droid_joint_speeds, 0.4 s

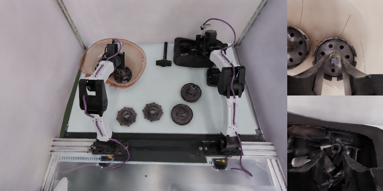R joints 4 142 119 -6 0 0, 672 -251 101, 88 8 -48, 8 -100 0, 34. L joints -4 111 84 -19 0 0, 502 273 119, 69 -5 -72, -7 -100 0, 31. Camera -156 64 950, 46 6 -88, 2 -100 -6

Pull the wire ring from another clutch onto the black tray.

[0.00, -0.01, 0.13, -0.14, 0.00, 0.00, 0.60, 0.00, 0.00, 0.04, -0.03, 0.00, 0.00, 0.63]
